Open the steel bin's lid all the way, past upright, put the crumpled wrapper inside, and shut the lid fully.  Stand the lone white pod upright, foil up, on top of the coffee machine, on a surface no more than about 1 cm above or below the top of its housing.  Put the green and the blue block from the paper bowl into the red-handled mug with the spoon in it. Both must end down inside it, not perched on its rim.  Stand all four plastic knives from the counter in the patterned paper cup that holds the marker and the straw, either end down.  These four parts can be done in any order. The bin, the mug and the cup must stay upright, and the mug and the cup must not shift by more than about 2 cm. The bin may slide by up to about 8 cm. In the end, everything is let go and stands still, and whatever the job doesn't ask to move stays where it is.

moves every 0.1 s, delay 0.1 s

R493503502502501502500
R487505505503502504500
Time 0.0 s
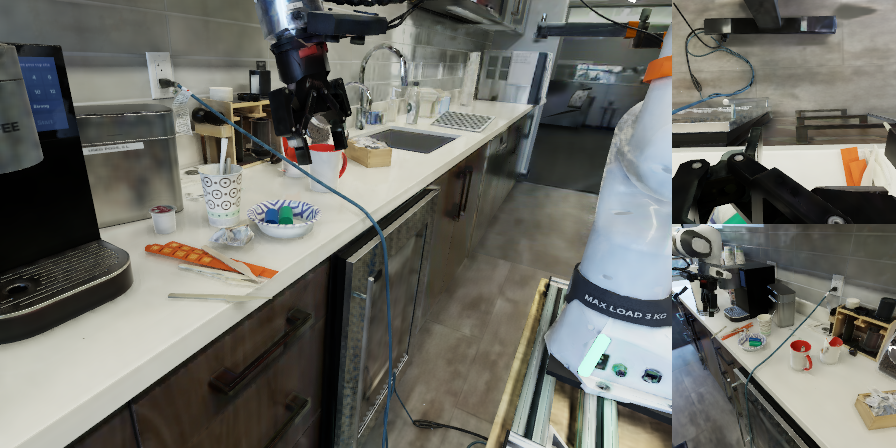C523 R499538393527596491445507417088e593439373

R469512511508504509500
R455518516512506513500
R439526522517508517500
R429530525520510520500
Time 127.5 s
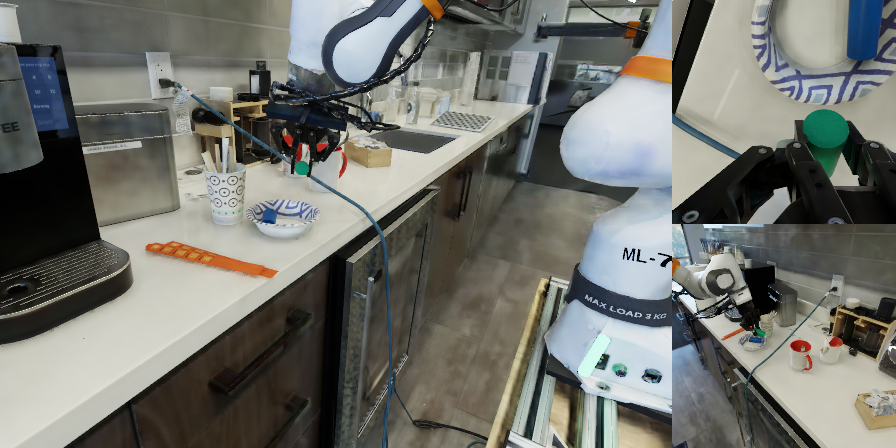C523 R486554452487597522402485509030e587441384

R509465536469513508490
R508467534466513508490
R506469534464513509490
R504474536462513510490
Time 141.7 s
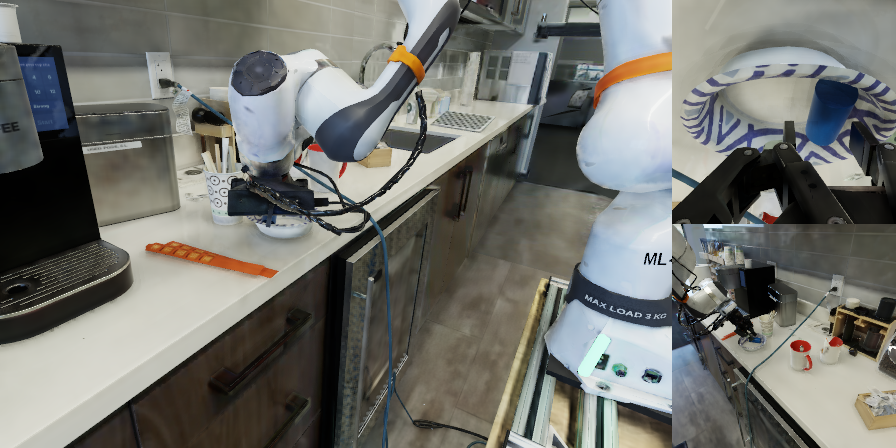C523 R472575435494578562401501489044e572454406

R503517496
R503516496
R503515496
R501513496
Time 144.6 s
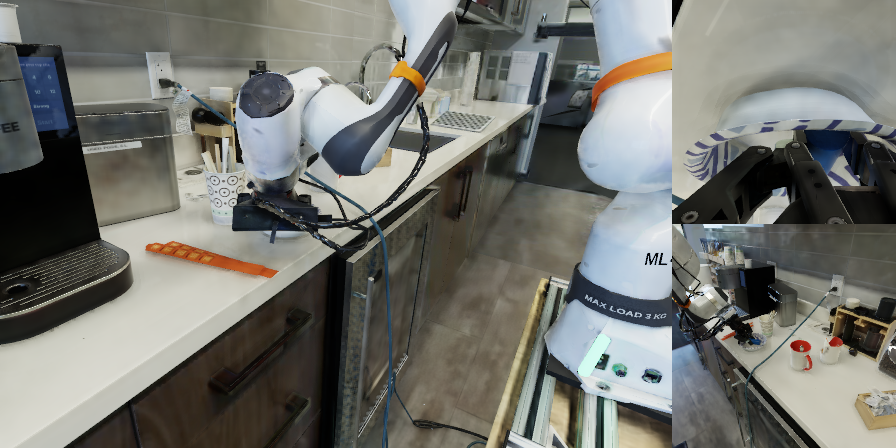C523 R474582434494579562400500491030e571456408

R501500500499500500470
R501500500499500500470
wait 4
R501498500
R501497499
R501492498
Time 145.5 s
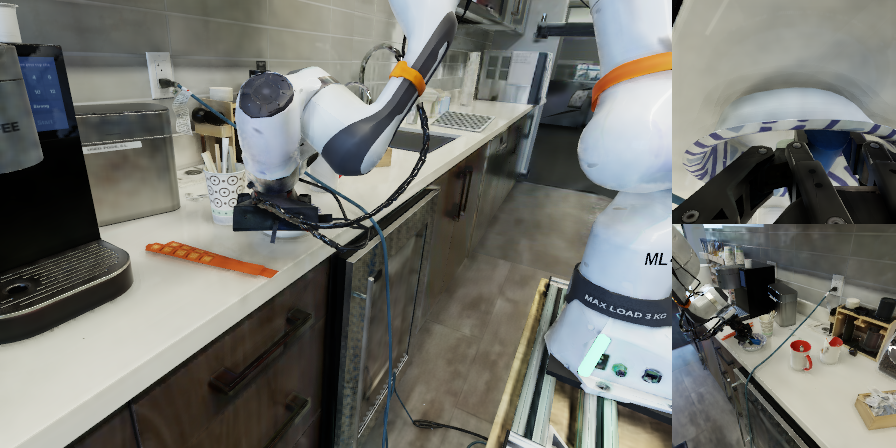C523 R474581434494579562400500490030e571456408

R501488497
R501479497
R501472497
R501463498
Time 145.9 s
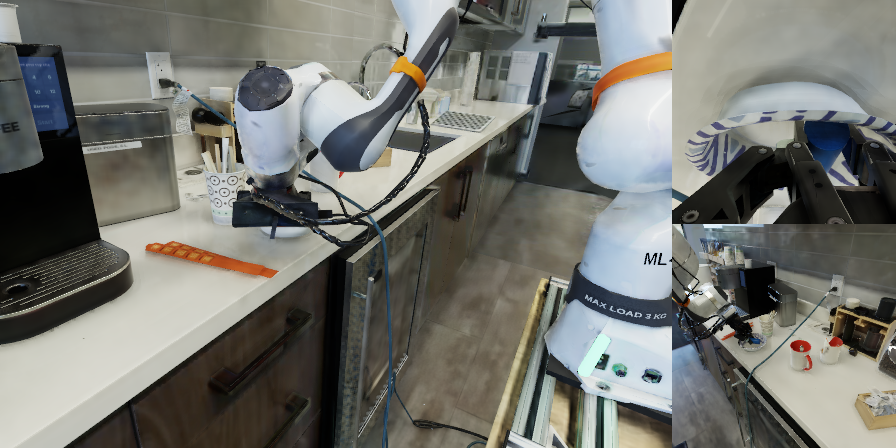C523 R474579434495579560400501491030e572454407

R501457499
R501460499
R502466500
R503478499
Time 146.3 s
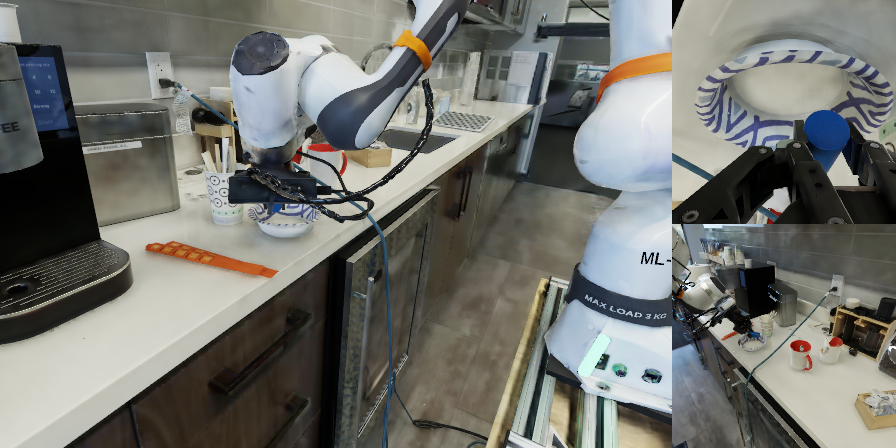C523 R474569433495580560400501491030e576451403

R504489499
R504496498
R504499498
R504499498
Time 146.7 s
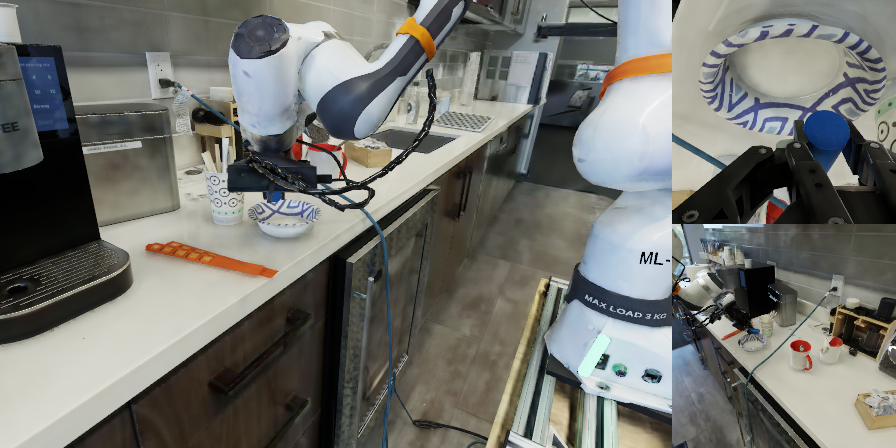C523 R474566434495579561400501491030e577449399

R503499498
R503498499
R502497499
R501497499
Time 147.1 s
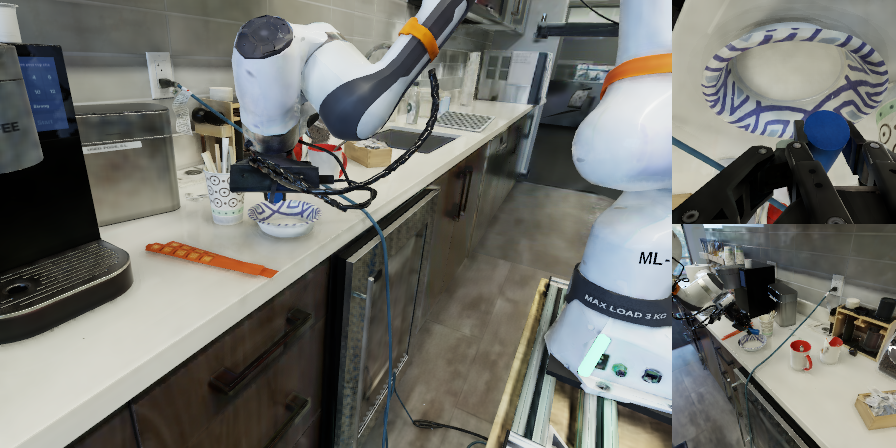C523 R474566433494579561400500491030e578448398

R500498499
hold
hold
hold
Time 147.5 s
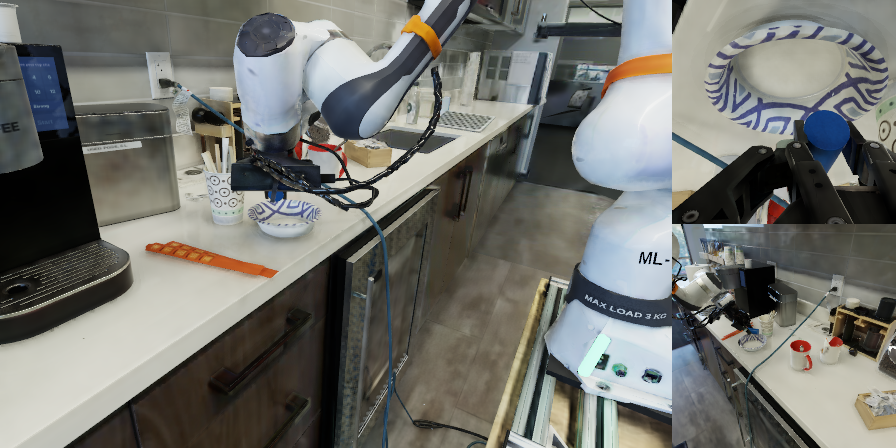C523 R474565433494579561400500490030e578447397

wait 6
R502500503498502501490
R505498505496503502490
R511492512492507506490
R517486519489510509490
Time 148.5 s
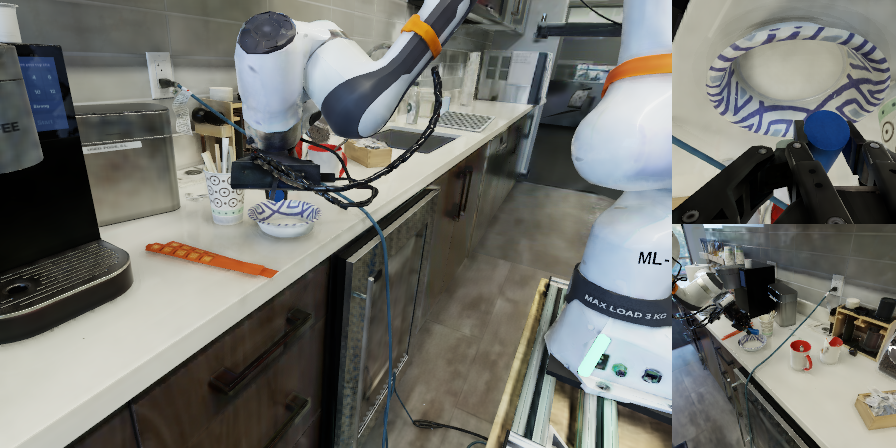C523 R475565434494582557400497494030e580447396

R524477528486514512490
R529470534484517514490
R529465538484518515490
R528463540485519515490
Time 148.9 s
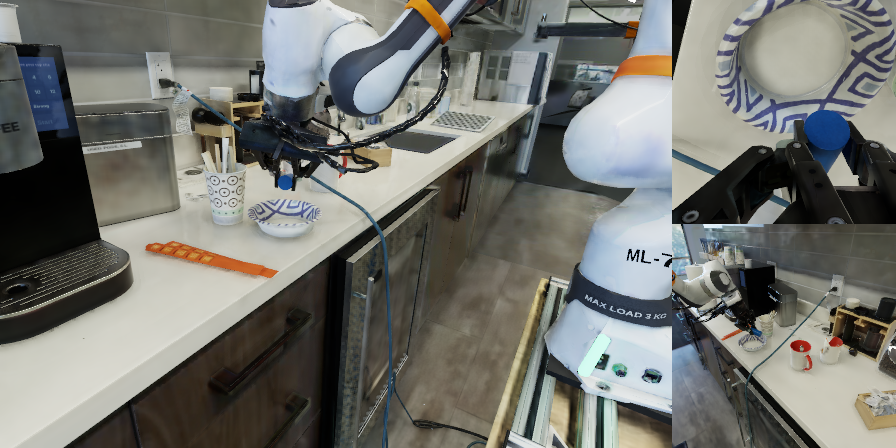C523 R479561441490591540401486509030e585443390

R525462541485520515490
R523462542484521515490
R518464541482520515490
R512468538480519515490
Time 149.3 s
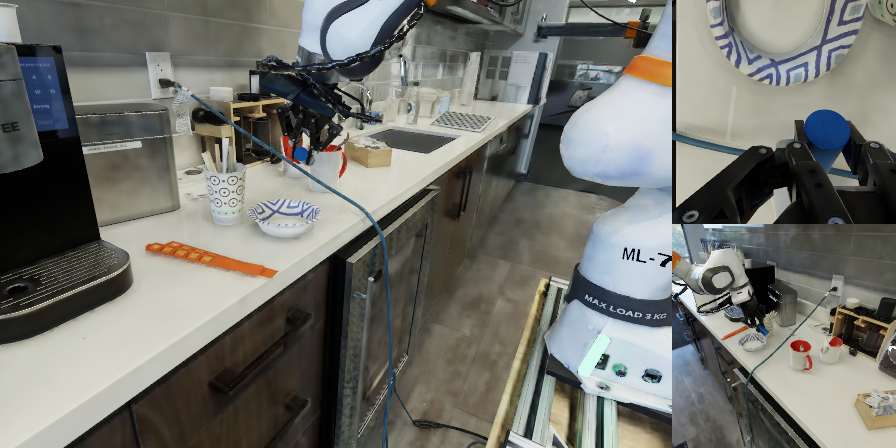C523 R487549457480595524411472537030e588441378

R506471535477518515490
R503474533474518514490
R499477533472517515490
R496481535471517516490
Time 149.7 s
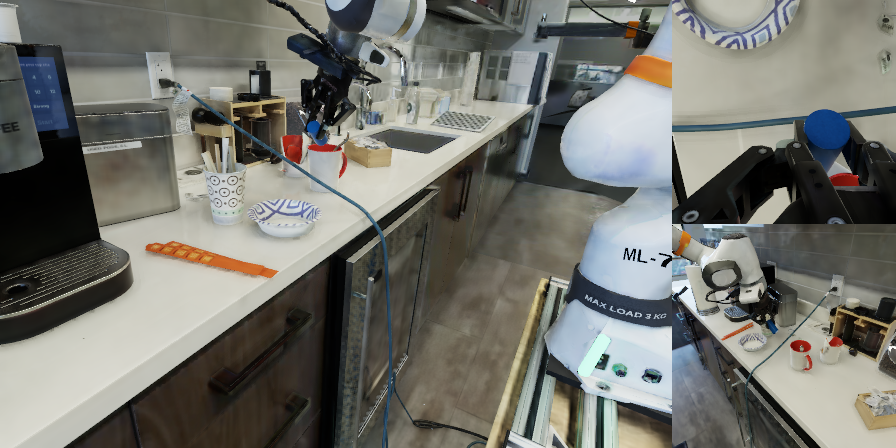C523 R491539470467594512427466560030e590440380

R495486539470516517490
R494490542470516517490
R493495544470516518490
R493499545469516518490
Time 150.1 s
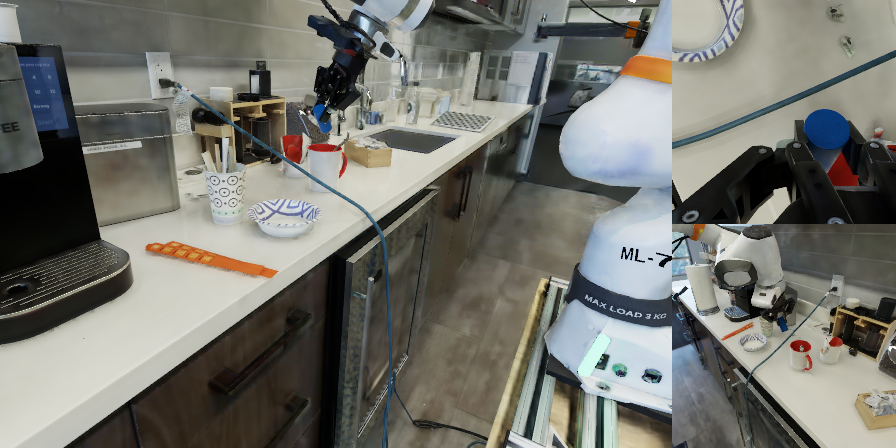C523 R493533484451587500447471579030e592442392

R493506544469517518490
R493511544468517518490
R493515539470516517490
R493517533472514516490e507529555
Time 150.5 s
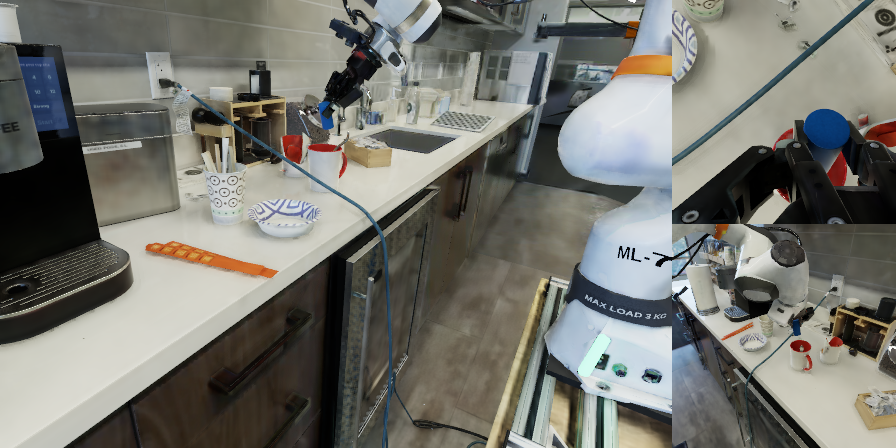C523 R494535500435576491467483593030e596447407

R492515522477510512490e504525542
R491512513481507509490
R488507502486503505490
R487504495489500503490
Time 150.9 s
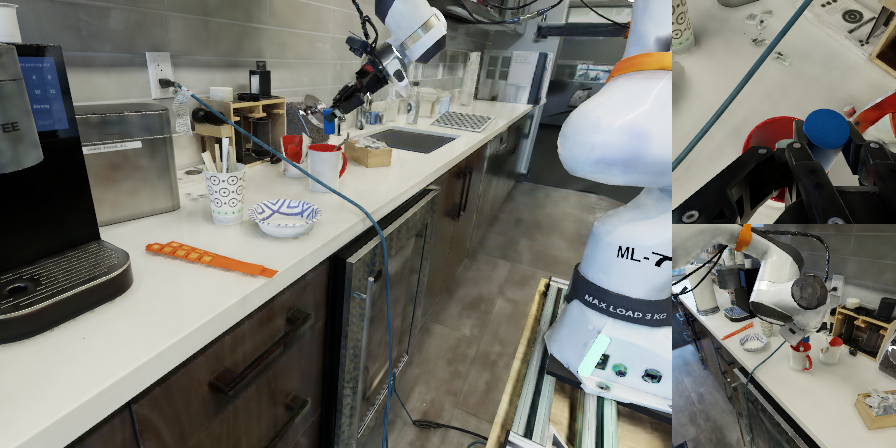C523 R496539508426566489479493598030e598452417

R488502492491499501490
R489502491492499500490
R490502490492499500490
R491504490492498500490
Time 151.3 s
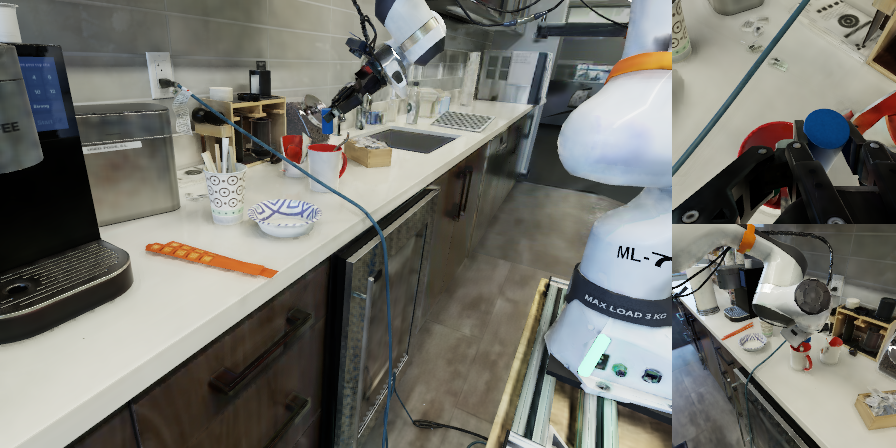C523 R494538508425565488479495598030e598453418

R493504493494498500490
R496504497496499500490
R499503500
R501502500
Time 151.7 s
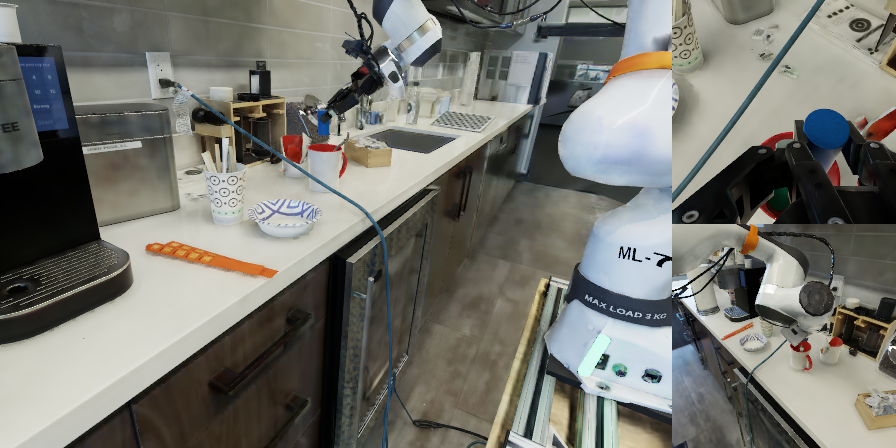C523 R492539506425564483478500598030e597454420

hold
hold
hold
hold
hold
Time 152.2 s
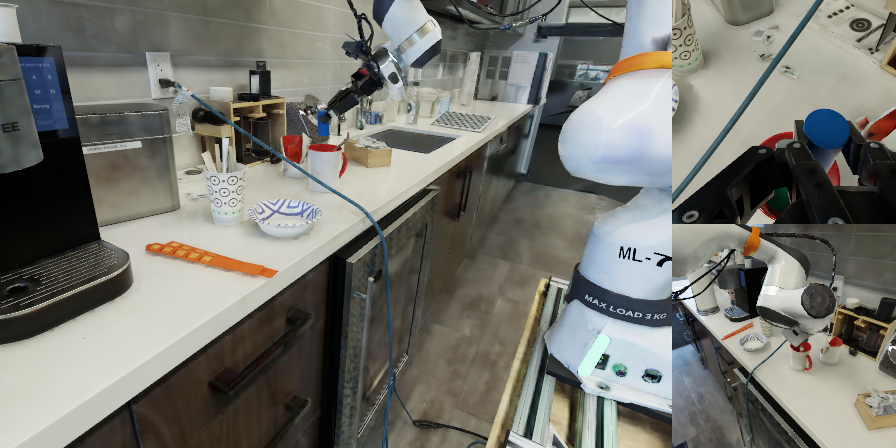C523 R492539506425564483478500598030e597455420

hold
R500502499
R500505499
R500514500
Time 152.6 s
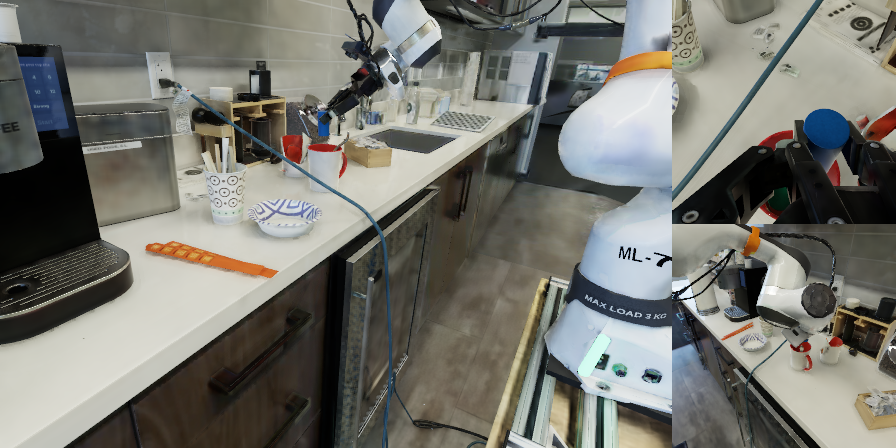C523 R492539506425564483478500597030e597455421

R499522500
R499531501
R499537502
R500536504
R500533504
